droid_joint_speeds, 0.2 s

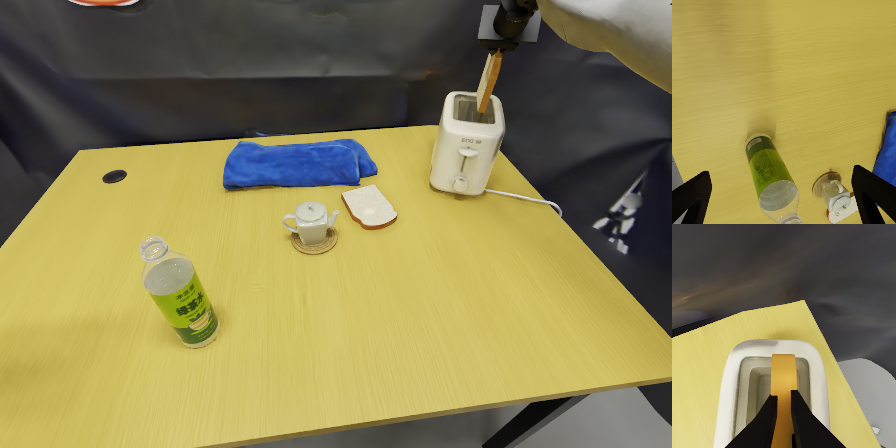R joints -100 -39 90 60 -132 -39 -59, 886 -342 284, 65 -25 -72, -35 -94 0, 7. L joints 7 163 -23 -125 -117 9 -37, 419 419 278, 33 0 -94, 94 -1 33, 86. Torso joints -547. Base. Head -5 44. Camera 162 55 508, 72 -6 -69, -8 -100 -1

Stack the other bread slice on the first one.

[-0.10, 0.02, 0.06, -0.02, -0.04, -0.02, 0.00, 0.92, 0.00, 0.00, 0.00, 0.00, 0.00, 0.00, 0.00, 0.04, 0.000, 0.000, 0.000, 0.00, 0.00, 0.00]
